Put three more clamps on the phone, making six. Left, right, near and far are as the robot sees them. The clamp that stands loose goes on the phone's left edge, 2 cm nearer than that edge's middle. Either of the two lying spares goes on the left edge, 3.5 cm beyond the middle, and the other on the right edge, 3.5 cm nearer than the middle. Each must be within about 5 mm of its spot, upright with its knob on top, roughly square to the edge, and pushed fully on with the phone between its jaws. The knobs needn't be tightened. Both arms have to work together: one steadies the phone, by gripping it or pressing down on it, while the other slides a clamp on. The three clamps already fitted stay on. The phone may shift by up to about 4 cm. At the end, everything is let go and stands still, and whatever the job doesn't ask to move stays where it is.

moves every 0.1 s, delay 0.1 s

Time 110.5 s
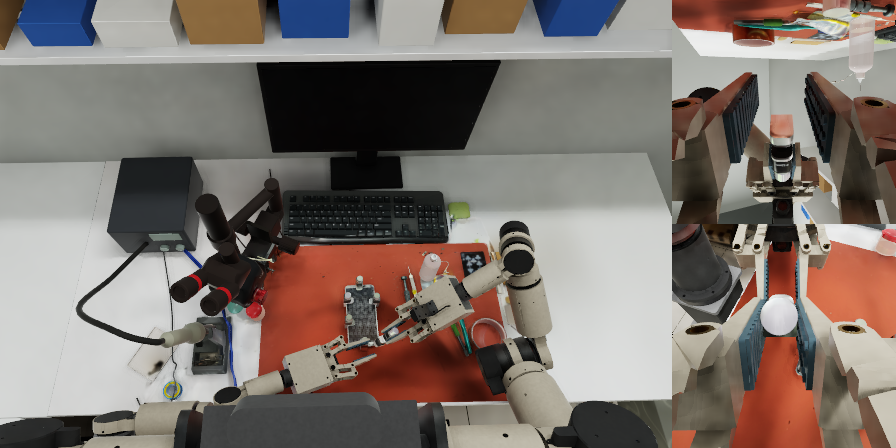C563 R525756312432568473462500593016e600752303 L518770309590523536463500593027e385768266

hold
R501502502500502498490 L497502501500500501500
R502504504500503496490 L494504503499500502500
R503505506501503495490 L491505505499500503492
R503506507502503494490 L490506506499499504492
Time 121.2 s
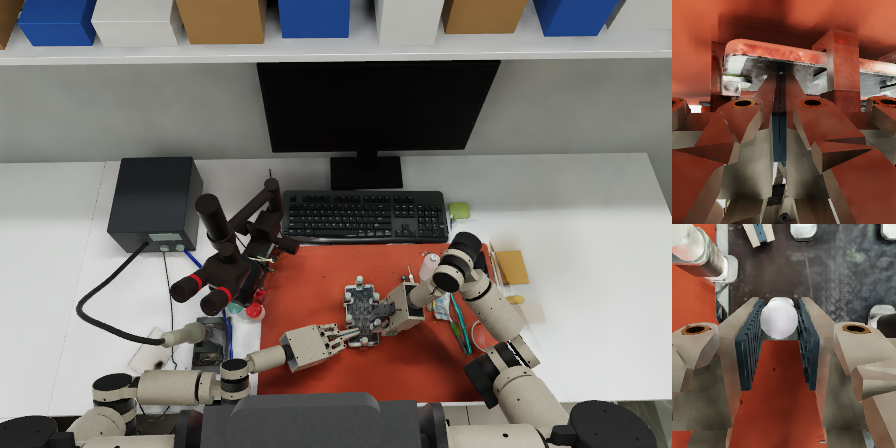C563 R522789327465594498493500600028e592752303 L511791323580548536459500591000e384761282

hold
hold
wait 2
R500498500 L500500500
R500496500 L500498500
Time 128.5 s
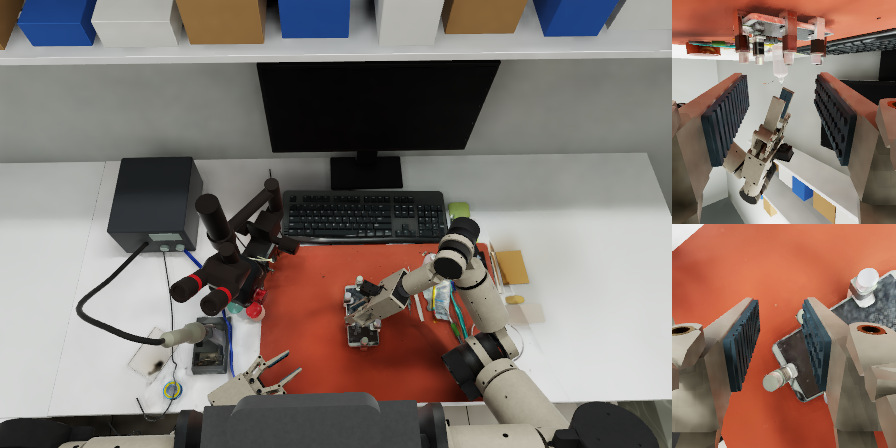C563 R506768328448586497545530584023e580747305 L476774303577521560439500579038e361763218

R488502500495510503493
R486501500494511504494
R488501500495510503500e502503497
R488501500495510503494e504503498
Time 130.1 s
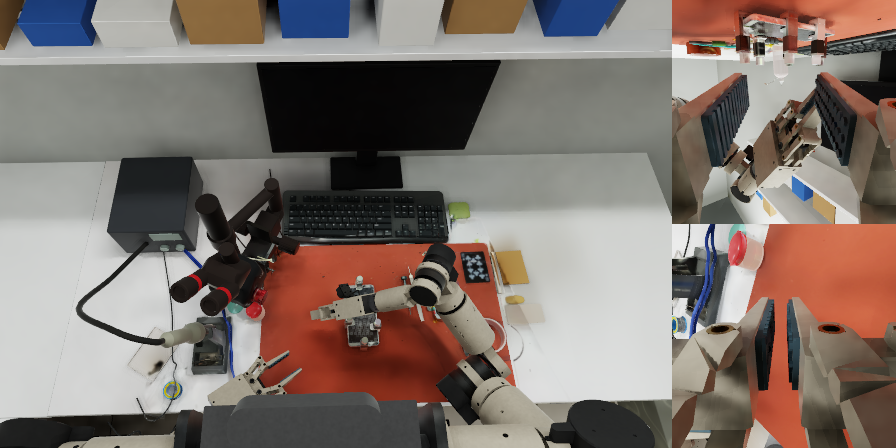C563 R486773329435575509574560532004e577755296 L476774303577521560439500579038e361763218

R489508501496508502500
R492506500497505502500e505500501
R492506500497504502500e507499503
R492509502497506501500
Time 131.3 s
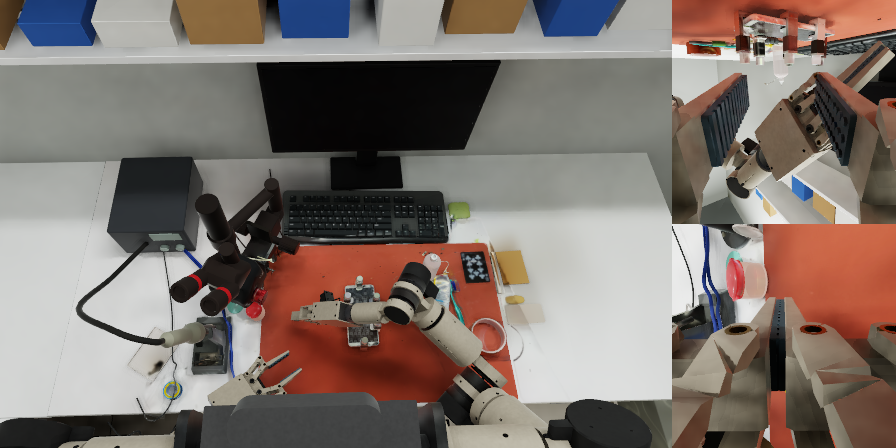C563 R473782331433572518573569500000e575757292 L476774303577521560439500579038e361763218

R491507500497505502500e506495509
R492509503497506502500
R490509502496507502500
R489508501497506502500
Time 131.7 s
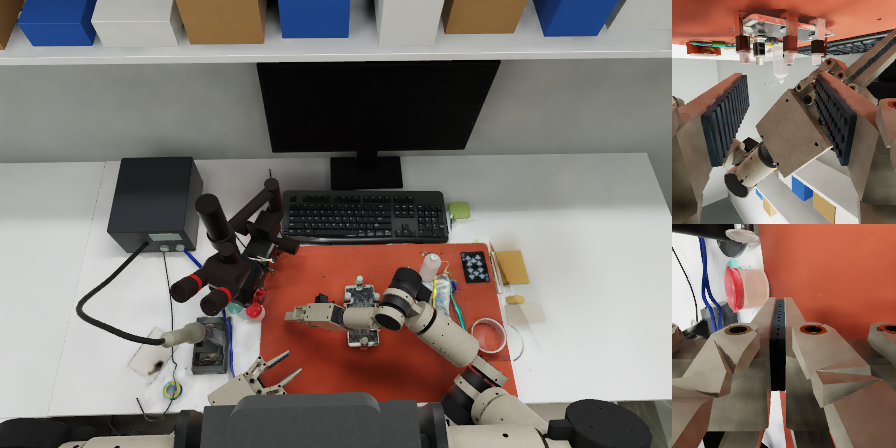C563 R468785331432570521570571489000e575757292 L476774303577521560439500579038e361763218

R491507500498505501500e502495507
R492507500498504501500e504492512
R494507503499503500500
R494506502499502500500
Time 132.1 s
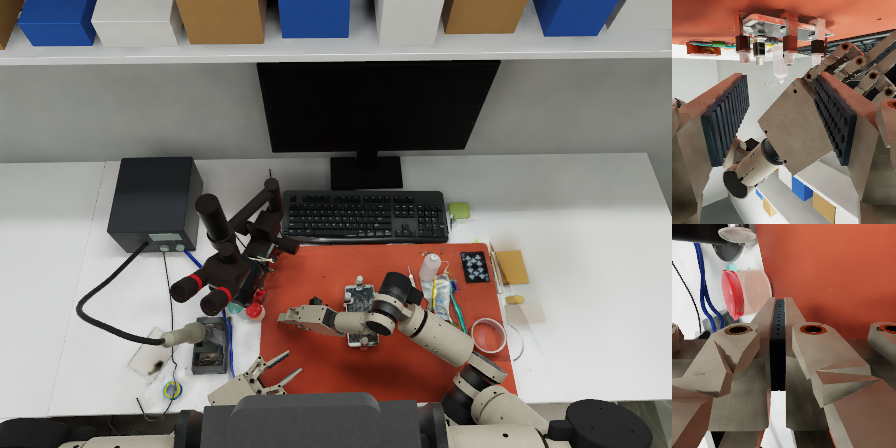C563 R465788331433570524568571482000e574755293 L476774303577521560439500579038e361763218

R494505501499502501500
R495505501499502501500e502494508
R495505500499502501500e503492511
R497505502499502500500
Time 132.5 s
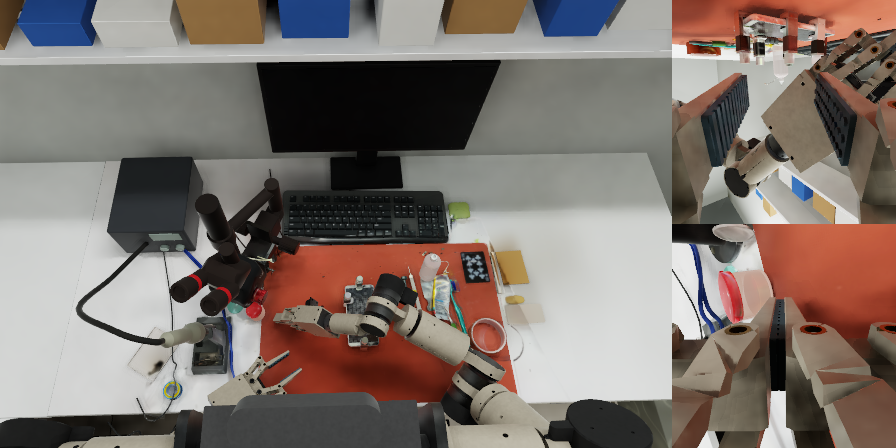C563 R462790332432569525566572478000e573754294 L476774303577521560439500579038e361763218

R498503501
R497502501
R497502501e501494508
R497503501e502493509
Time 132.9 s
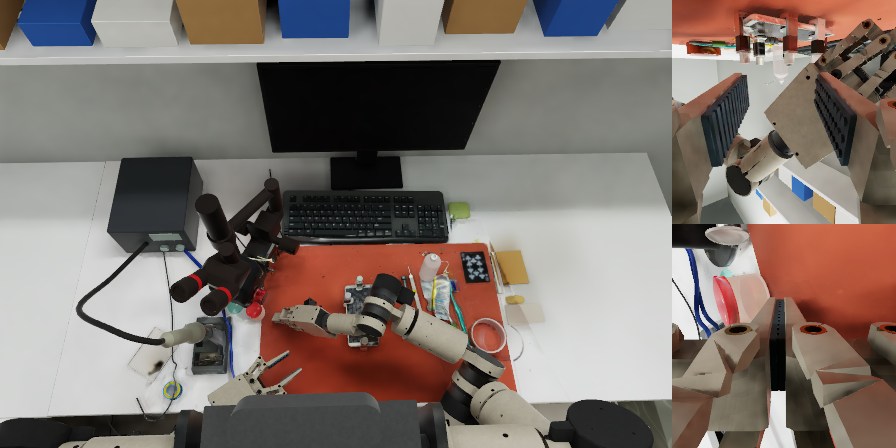C563 R460792332432569525565572476000e573753296 L476774303577521560439500579038e361763218

R498504502
R498503501
R498502500
R498502500
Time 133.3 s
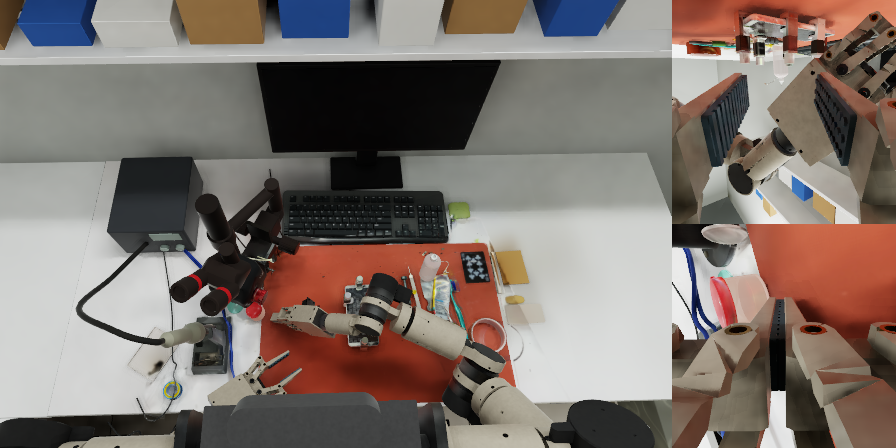C563 R460793333433570525565572476000e573751298 L476774303577521560439500579038e361763218

R498502501e501495506
R498502501e502494507
R499502501
R499502500500501500500
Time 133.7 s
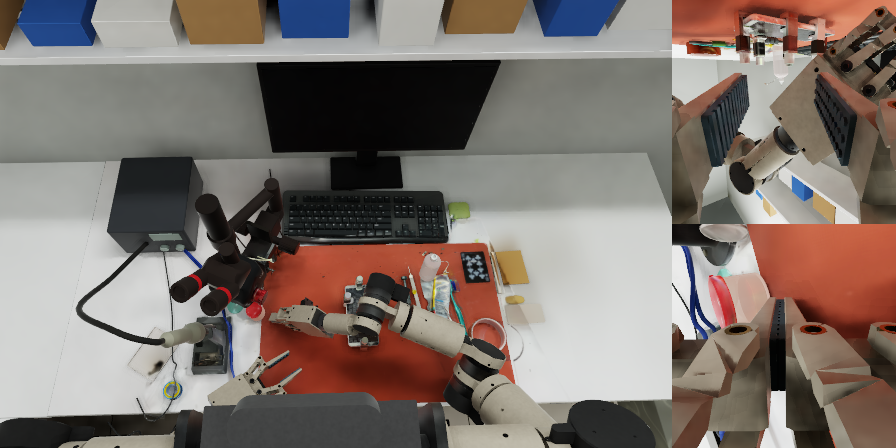C563 R459794333433570525566572476000e573750299 L476774303577521560439500579038e361763218

R499501500
R498501500
R498502501e500495506
R498502501e501494506
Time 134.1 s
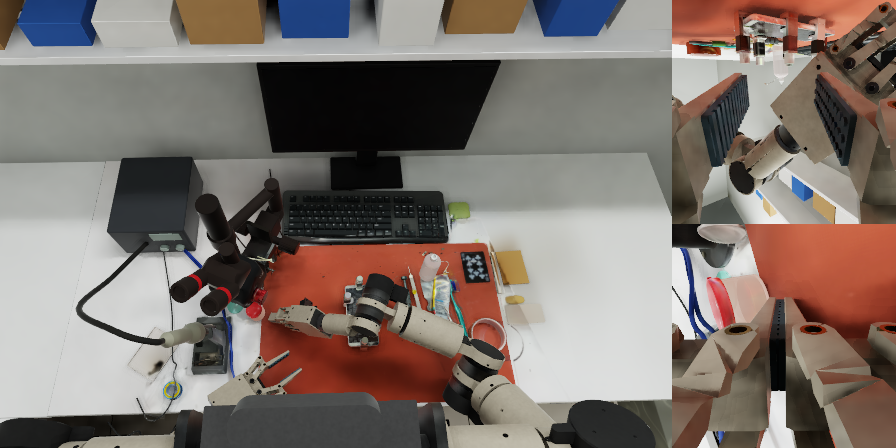C563 R458794333433569525565572476000e573750299 L476774303577521560439500579038e361763218

R500502501
R499502500
R499502500
R499501500
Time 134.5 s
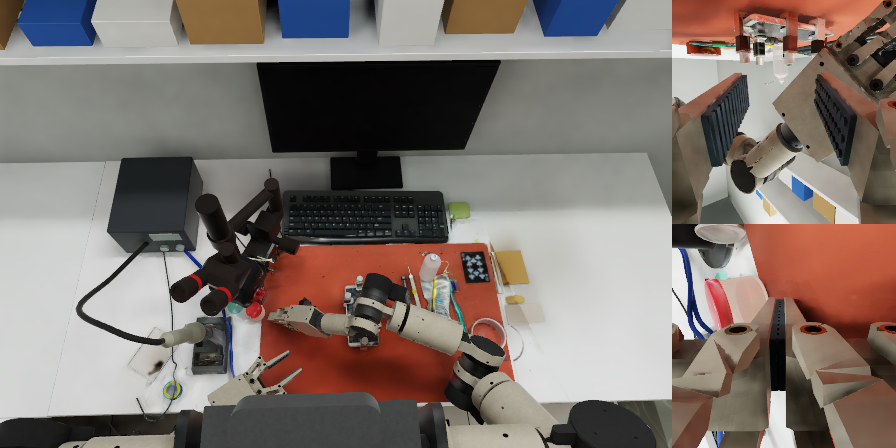C563 R458795334433570526565572476000e573749300 L476774303577521560439500579038e361763218

hold
hold
hold
R499500500
R498500501
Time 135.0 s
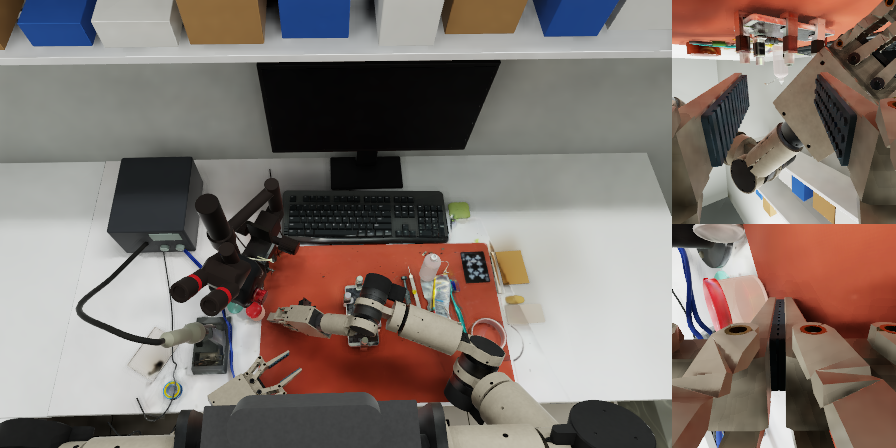C563 R457795333433570526565572476000e572749300 L476774303577521560439500579038e361763218

R497500502
R496500502
R495500502
R494500502e496492506
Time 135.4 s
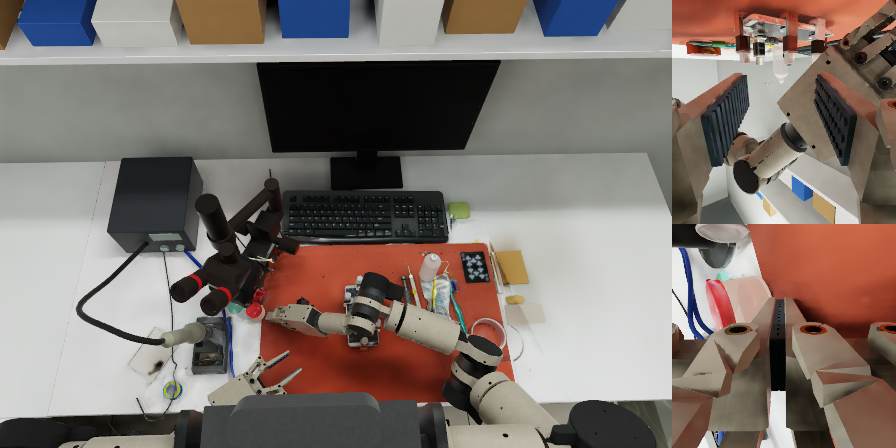C563 R456795334433570526565572476000e571748300 L476774303577521560439500579038e361763218

R494500502e497492506
R496500503
R496500501
R496500501
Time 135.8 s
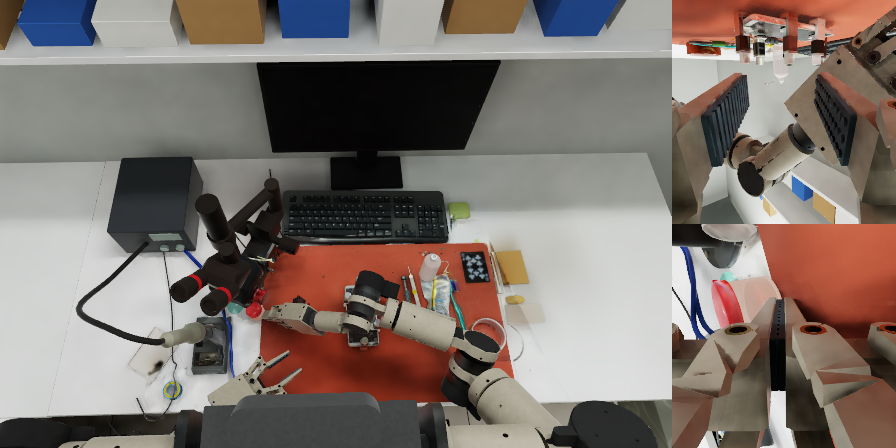C563 R454795335433570526565572476000e569745302 L476774303577521560439500579038e361763218

R496500502
R496500502
R497500501
R497499501e498494504
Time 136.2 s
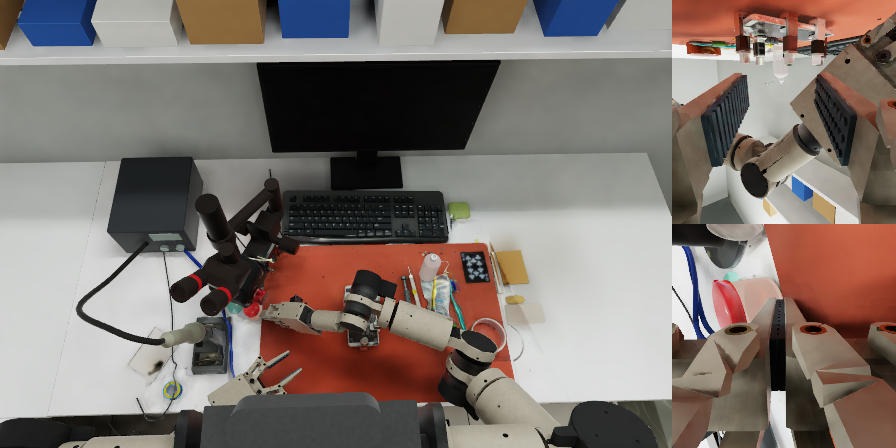C563 R452795335433570526565572476000e568745302 L476774303577521560439500579038e361763218

R498499501e499494505
R499500502
R501500500
R503499499
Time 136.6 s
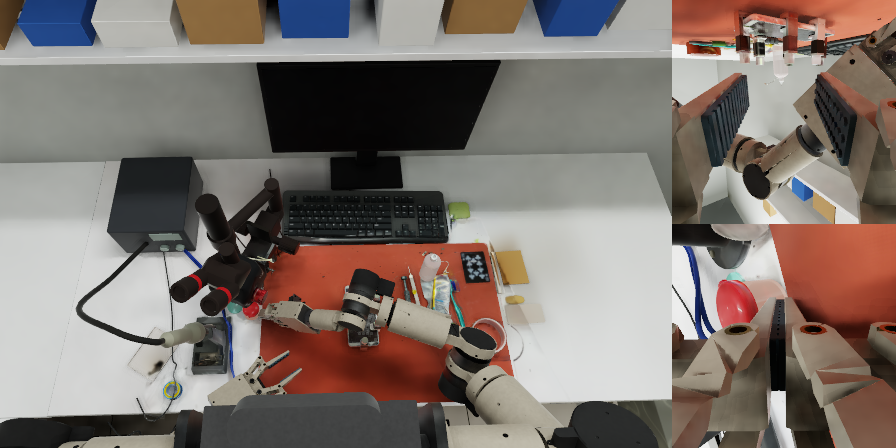C563 R452795336433570526565572476000e568743303 L476774303577521560439500579038e361763218

R506499498
R509498496
R511496496500500500514
R511494497500500500506
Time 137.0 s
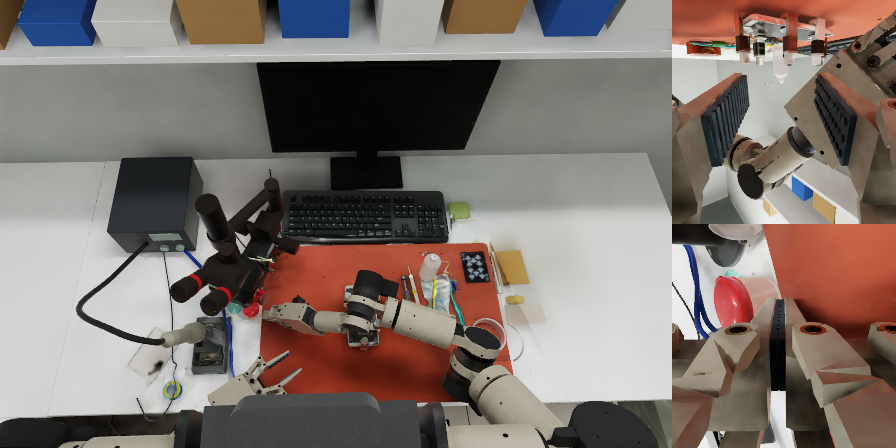C563 R455794334433570526565572476001e571744304 L476774303577521560439500579038e361763218

R511494497500500500506
R511493497
R510491497500501500506
R510490497500501500506
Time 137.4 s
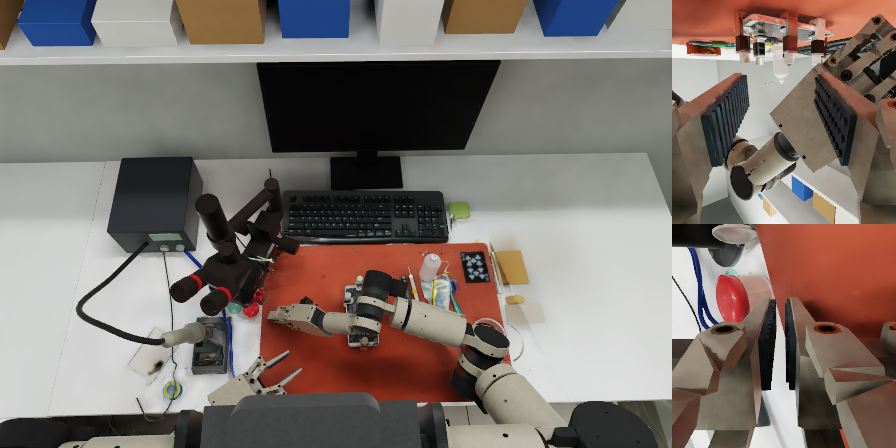C563 R459791333433570526565572476005e575745305 L476774303577521560439500579038e361763218

R510491498500500500505
R507494499
R507493498500500500511
R508490498500500500511
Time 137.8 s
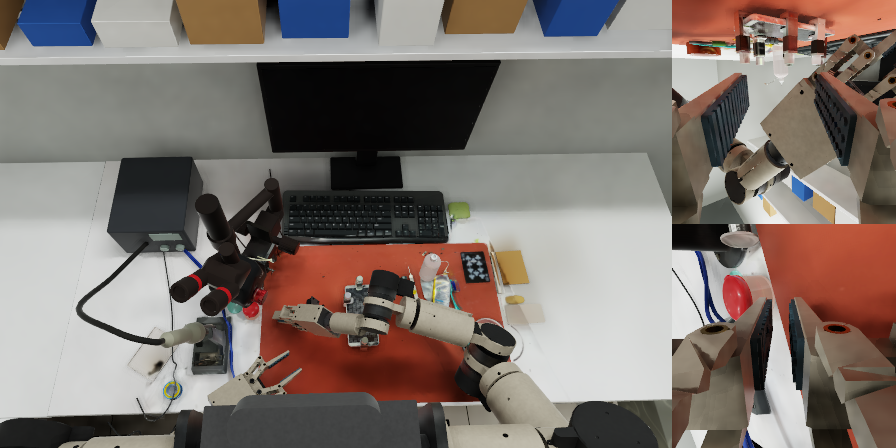C563 R463788332433570526566572476011e578745306 L476774303577521560439500579038e361763218

R509490498500500501508
R509490498
R510490498
R507493499
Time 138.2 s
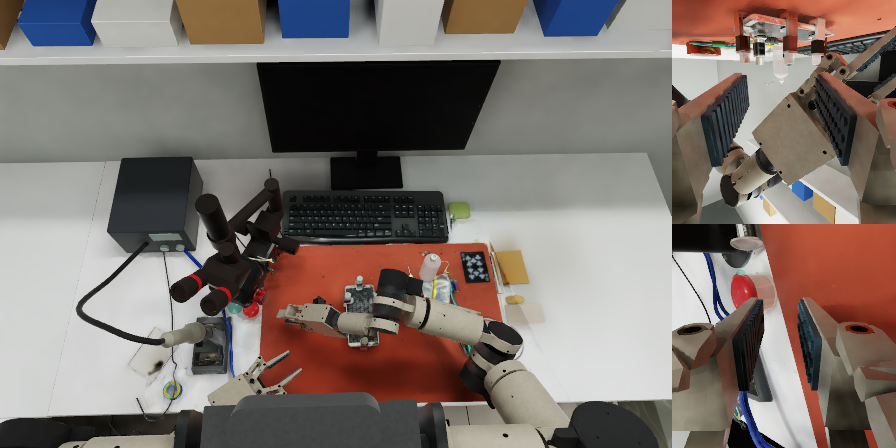C563 R467784331433569526565572476019e581745307 L476774303577521560439500579038e361763218

R506493499500500500511e501504497
R508491498499500500511e502505497
R508490497499500500508
R509490498
